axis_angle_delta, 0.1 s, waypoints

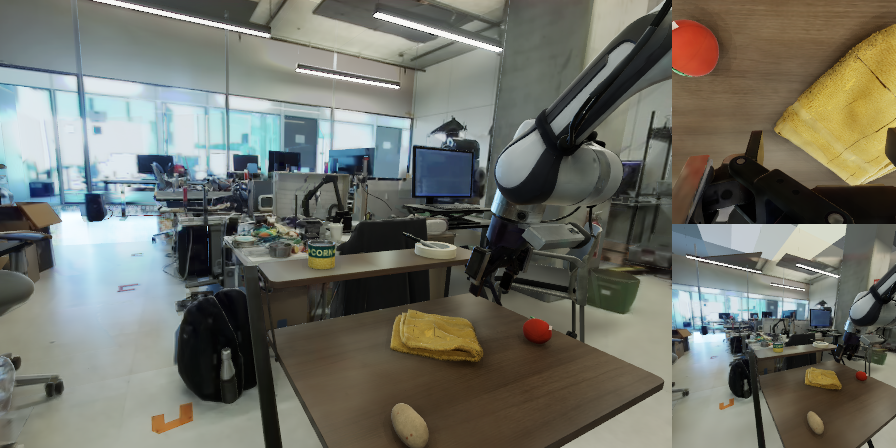R 723 -37 116, 20 1 -98, -5 100 0, 89. Camera 263 526 361, 90 -40 -17, -40 -92 4

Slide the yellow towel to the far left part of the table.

position: 2.3 3.7 -1.3; rotation: -0.31 0.26 -0.91 2.0; gripper: 8.9
